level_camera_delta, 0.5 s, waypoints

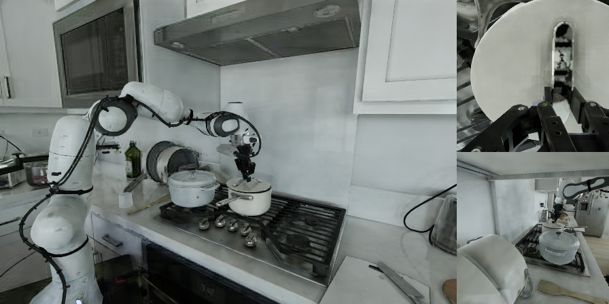R 86 286 971, 16 98 11, -48 -2 87, 22. Camera 477, 0 17 99, 100 0 0

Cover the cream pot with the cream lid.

R502503499498499499478
